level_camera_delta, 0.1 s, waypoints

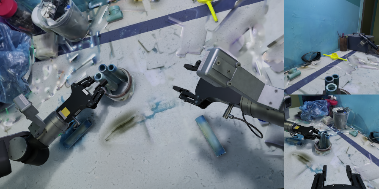R -87 526 187, -81 37 45, 49 1 87, 44. L -331 605 237, 70 14 71, 71 -1 -70, 23. Camera 685, -32 91 28, 94 33 0

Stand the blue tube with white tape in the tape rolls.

R500500500500499500501 L500500500500500501506
